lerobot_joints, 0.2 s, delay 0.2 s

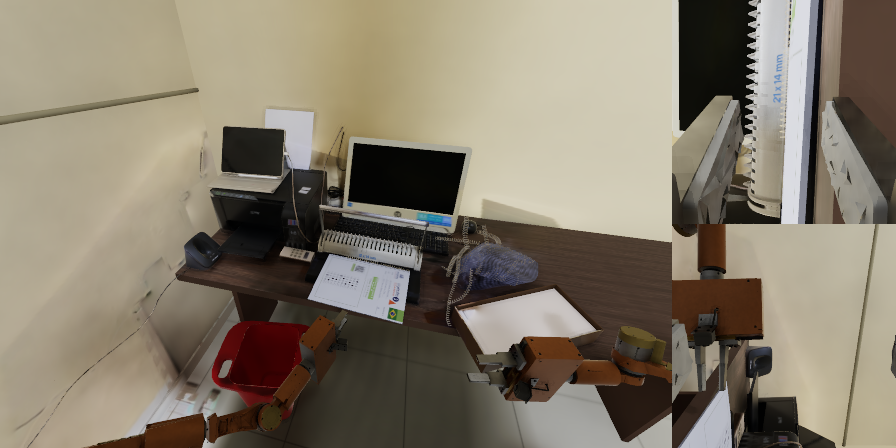R joints 132 -32 -139 -93 -7 -52 -23, 472 -277 132, 1 100 0, 0 0 100, 57. L joints 49 93 -28 -57 93 41 -39, 665 -13 24, 85 -53 4, 2 -3 -100, 21. Base. Camera 162 0 684, 82 1 -57, 2 -100 1
{"right_j1.pos": 132.0, "right_j2.pos": -32.0, "right_j3.pos": -138.9, "right_j4.pos": -93.0, "right_j5.pos": -6.5, "right_j6.pos": -52.0, "right_j7.pos": -22.7, "right_grip.pos": 67, "left_j1.pos": 48.6, "left_j2.pos": 93.3, "left_j3.pos": -28.4, "left_j4.pos": -57.1, "left_j5.pos": 92.9, "left_j6.pos": 41.3, "left_j7.pos": -39.4, "left_grip.pos": 25, "forward.pos": 0.0, "left.pos": 0.0, "turn_left.pos": 0.0}

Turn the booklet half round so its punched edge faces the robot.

{"right_j1.pos": 132.0, "right_j2.pos": -32.0, "right_j3.pos": -138.9, "right_j4.pos": -93.0, "right_j5.pos": -6.5, "right_j6.pos": -52.0, "right_j7.pos": -22.7, "right_grip.pos": 66, "left_j1.pos": 48.0, "left_j2.pos": 93.3, "left_j3.pos": -28.0, "left_j4.pos": -56.0, "left_j5.pos": 93.3, "left_j6.pos": 41.5, "left_j7.pos": -40.3, "left_grip.pos": 24, "forward.pos": 0.0, "left.pos": 0.0, "turn_left.pos": 0.0}
